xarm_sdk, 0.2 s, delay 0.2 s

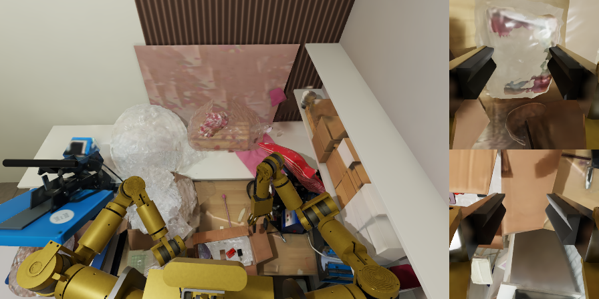R 334 -183 187, -21 -6 -98, 32 -95 -1, 44. L 207 223 27, 8 22 -97, -10 97 21, 52. Camera -102 -38 1292, 63 4 -77, 6 -100 1
right.set_servo_cartesian([334.1, -183.1, 186.7, -179.5, 12.7, 18.9])
right.set_gripper_position(411)
left.set_servo_cartesian([206.6, 222.5, 26.6, 167.7, 5.7, -175.3])
left.set_gripper_position(482)

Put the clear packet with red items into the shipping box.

right.set_servo_cartesian([333.9, -182.9, 186.7, -179.4, 12.7, 19.0])
right.set_gripper_position(414)
left.set_servo_cartesian([185.7, 205.4, 79.4, 166.6, 3.4, -172.3])
left.set_gripper_position(97)
